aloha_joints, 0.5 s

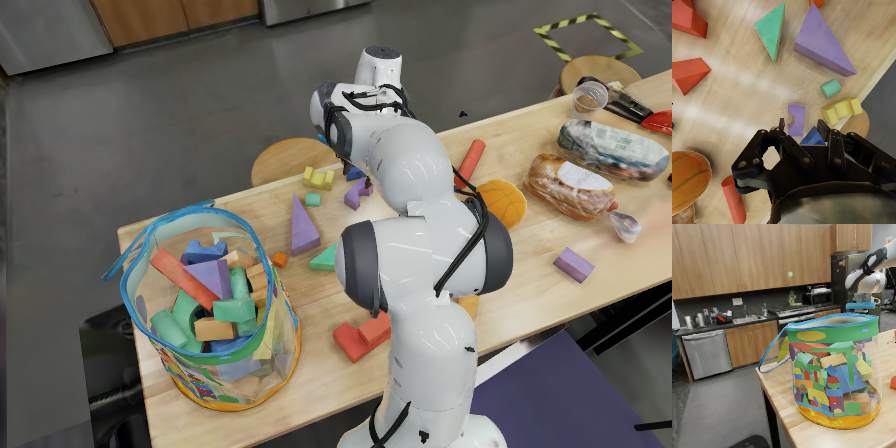R joints -26 23 -2 -97 8 113 39, 569 -273 95, -6 16 -99, 95 33 0, 60. Camera 3 147 1031, 44 -28 -85, -54 -84 0
[-0.455, 0.393, -0.038, -1.686, 0.136, 1.976, 0.683, 0.71]

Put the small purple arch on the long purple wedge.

[-0.446, 0.445, -0.033, -1.781, 0.150, 2.124, 0.681, 0.79]
